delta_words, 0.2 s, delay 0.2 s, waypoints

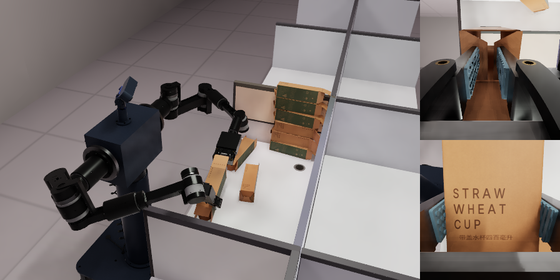R -9 1118 1182, 16 85 49, 95 -1 -30, 61. L 39 1075 1348, -29 22 -93, 95 0 -30, 19. Base. Head 23 42. Camera 1304, 0 56 83, 100 0 0

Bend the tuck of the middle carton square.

R right 0 tipaway 0 close 2 L right 22 up 24 away 69 tipright 1 open 1 B500500500 E500500
